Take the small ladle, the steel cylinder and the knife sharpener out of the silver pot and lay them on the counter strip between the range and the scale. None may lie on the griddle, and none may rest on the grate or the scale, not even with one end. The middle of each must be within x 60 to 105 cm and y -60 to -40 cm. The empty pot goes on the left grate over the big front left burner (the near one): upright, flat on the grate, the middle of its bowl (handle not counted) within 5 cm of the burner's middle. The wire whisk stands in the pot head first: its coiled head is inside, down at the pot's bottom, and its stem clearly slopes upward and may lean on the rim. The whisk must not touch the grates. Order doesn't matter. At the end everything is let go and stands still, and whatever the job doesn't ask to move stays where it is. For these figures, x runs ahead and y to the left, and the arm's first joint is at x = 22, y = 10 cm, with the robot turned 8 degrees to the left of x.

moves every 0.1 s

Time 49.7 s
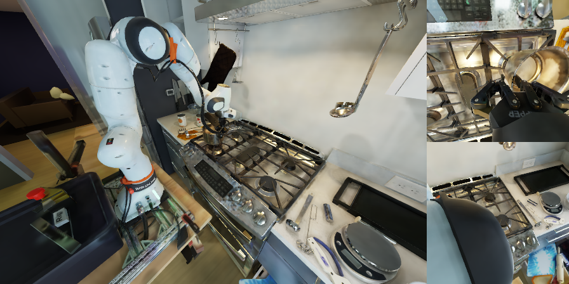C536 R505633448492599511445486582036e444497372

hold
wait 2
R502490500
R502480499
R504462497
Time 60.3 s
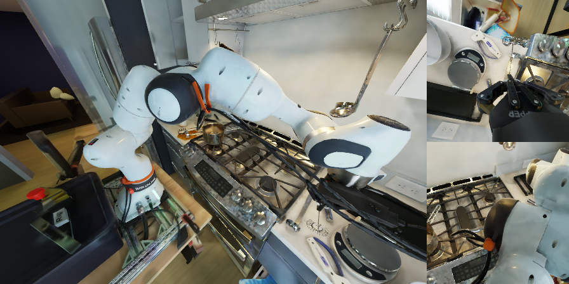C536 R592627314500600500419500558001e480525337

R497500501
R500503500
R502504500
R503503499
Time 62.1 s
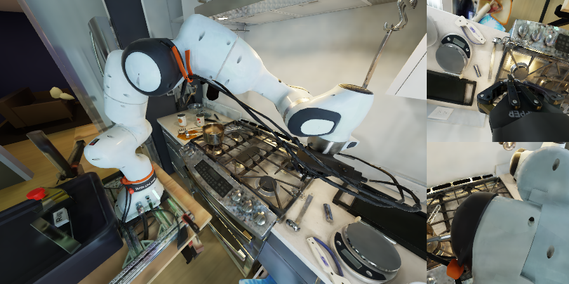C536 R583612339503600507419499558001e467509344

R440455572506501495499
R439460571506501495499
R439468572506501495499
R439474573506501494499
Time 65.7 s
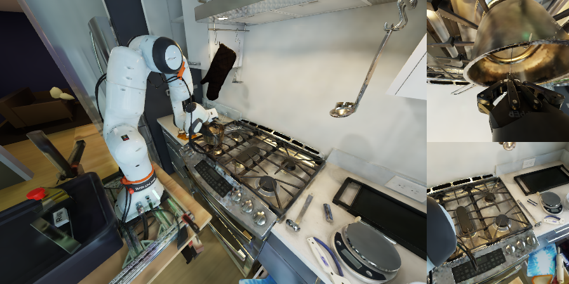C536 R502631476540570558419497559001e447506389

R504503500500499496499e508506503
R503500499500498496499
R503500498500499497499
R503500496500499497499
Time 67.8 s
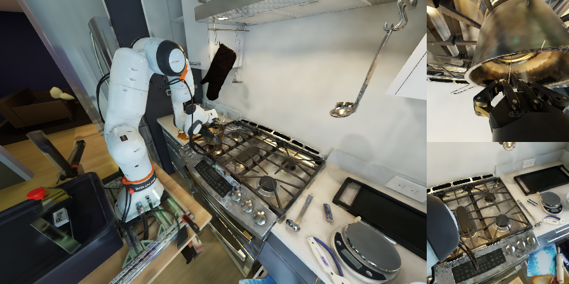C536 R502632476542569559418500558026e449508390

R500498501501500500512
R501498501
hold
hold
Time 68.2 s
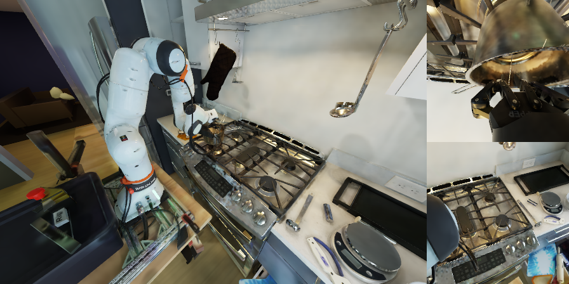C536 R503632476542569559419500558034e449508390

hold
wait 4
R495492496
R492484490
R483467478497500503500
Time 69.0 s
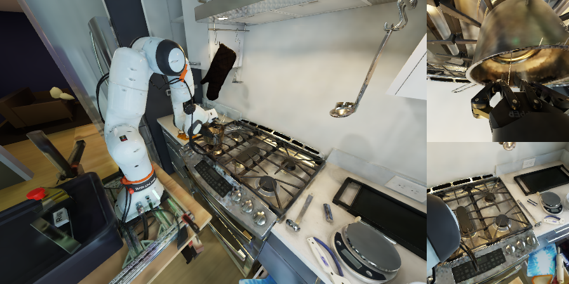C536 R502630475542568560418500558034e447506388

R476452467494500505500
R472440461483500512500
R471433457474501517500
R480431460471502517540e406459422
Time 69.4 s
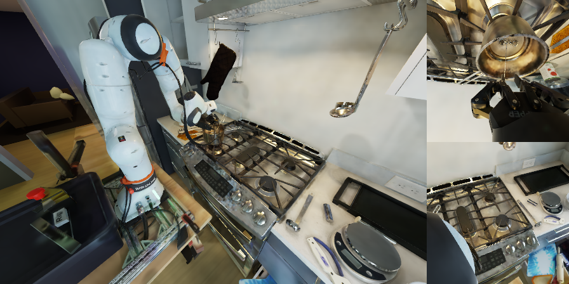C536 R497618468534580550418500557035e433495374

R482428469473503517540e423474434
R481437483481502516540e447485451
R484451493487501513540
R489474497493500509534
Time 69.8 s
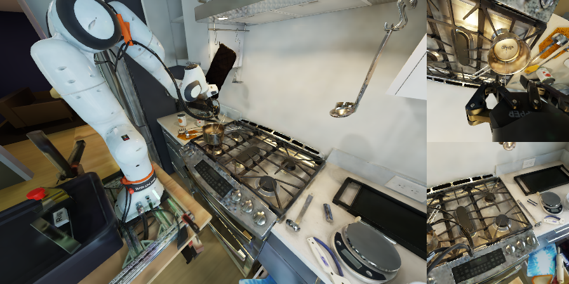C536 R495600462526591532419502558067e416489360

R492492500496500506525
R493501502498500505516
R493503503498500505507
R494502503499500504500
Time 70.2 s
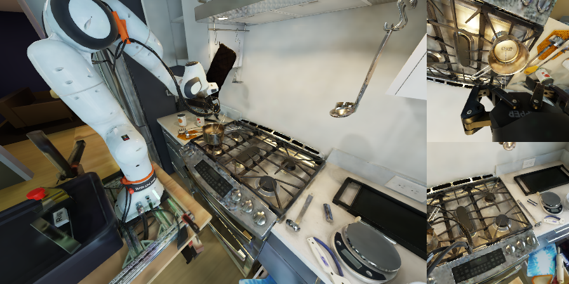C536 R494599461524592530419502559088e415489359

R494501504499500504500
R496500505500500503500
R498499504
R499499503
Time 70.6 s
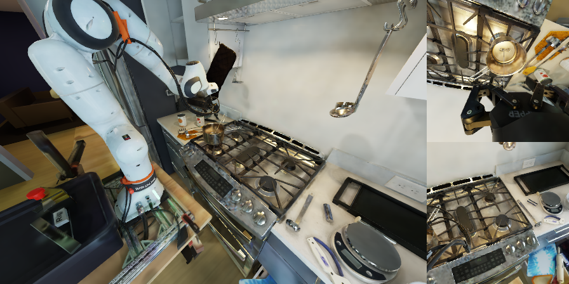C536 R493599462522593530419500559088e415489359

hold
hold
hold
hold
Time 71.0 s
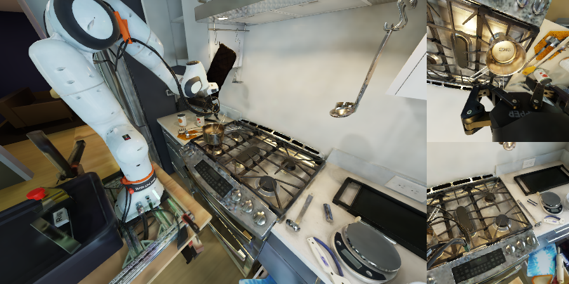C536 R493599463521593530419500559088e415489359

hold
hold
hold
hold
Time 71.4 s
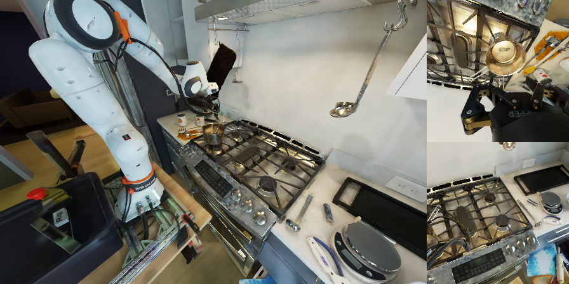C536 R493599463521593530419500558088e415489359

hold
hold
hold
hold
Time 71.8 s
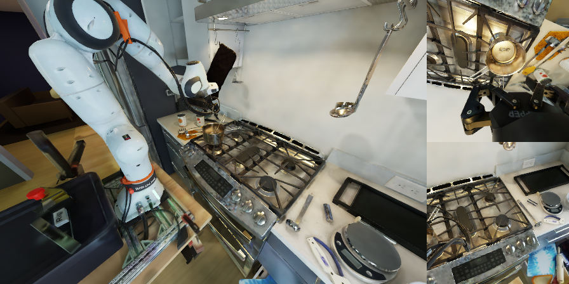C536 R493599463521593530419500558088e415489359

hold
hold
hold
hold
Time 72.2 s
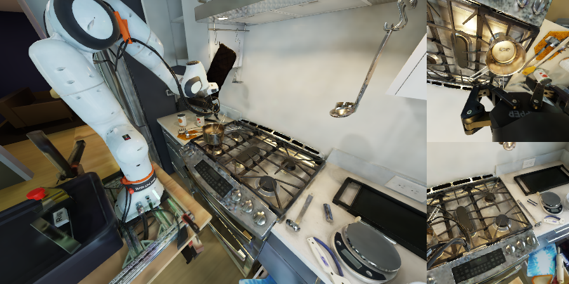C536 R493599463521593530419500558088e415489359

done
